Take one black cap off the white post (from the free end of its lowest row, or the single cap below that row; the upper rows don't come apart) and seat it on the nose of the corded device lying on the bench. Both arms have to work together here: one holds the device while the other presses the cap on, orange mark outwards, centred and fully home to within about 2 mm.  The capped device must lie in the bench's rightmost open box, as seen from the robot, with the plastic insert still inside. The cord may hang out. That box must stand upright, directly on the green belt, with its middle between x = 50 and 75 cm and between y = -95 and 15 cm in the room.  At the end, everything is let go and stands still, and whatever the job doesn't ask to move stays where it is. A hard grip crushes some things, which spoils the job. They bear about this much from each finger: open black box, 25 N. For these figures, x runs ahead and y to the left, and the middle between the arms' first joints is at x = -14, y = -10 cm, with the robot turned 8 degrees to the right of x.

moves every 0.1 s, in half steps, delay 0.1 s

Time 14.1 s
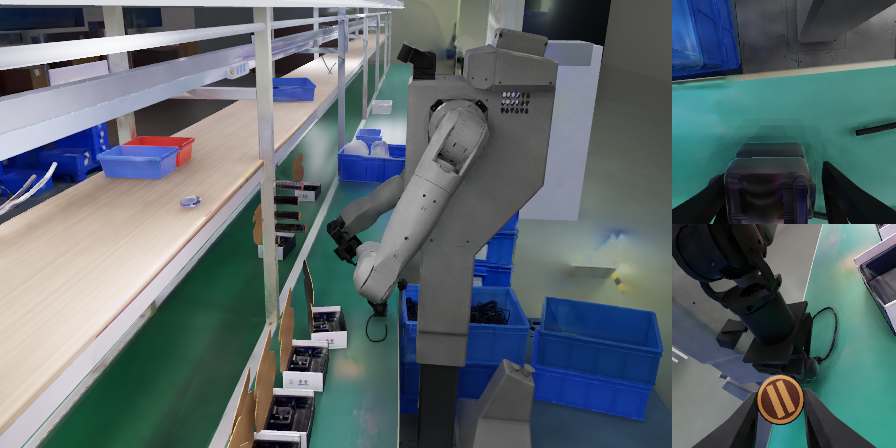C520 R522717739535521409421560484028e594649806 L543749708521598497481501402050e535671603

R495496507 L474452485521516520490e495484442
R490494499 L467452478532524526490e498478420
R502502482 L472458473538530527490
R509504457e484496504 L474460467538532529490
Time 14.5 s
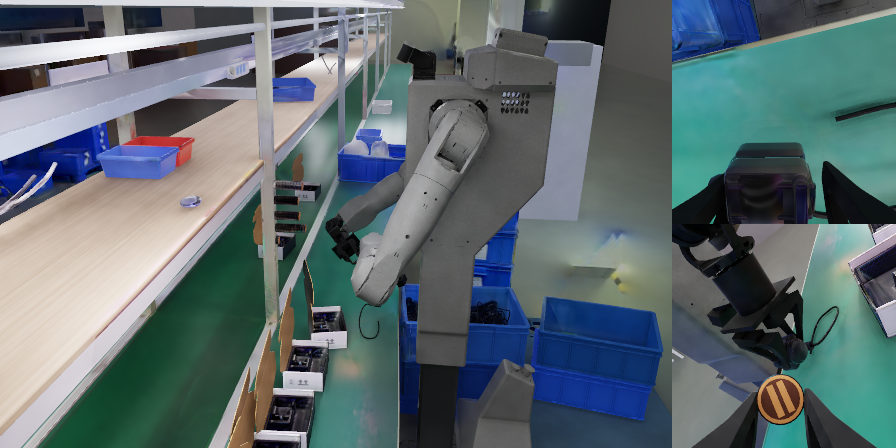C520 R519715741534522409420558485028e592647808 L538739708507599515467516407050e534668593

R508504438498498496500e482500500 L471464463536532532490
R510500420 L460458469541530533490e513458399
R497496414 L458454471541530533490e522458400
R499498413 L467464466534526528490
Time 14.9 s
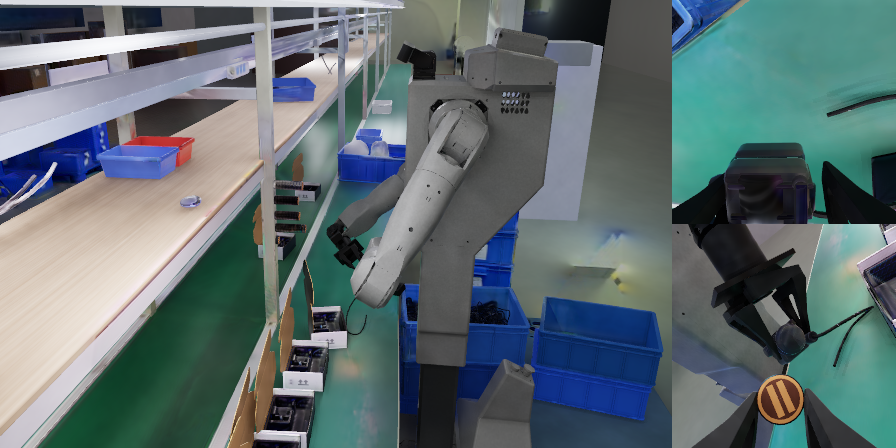C520 R521717729535522409421560484028e591649807 L532730705492589544441531425050e533660575

R508502418 L484476468529524522490
R511504440 L487482477520516516490e522476451
R509502461 L476482485514508514490e526490466
R508504481 L485486496507502507490
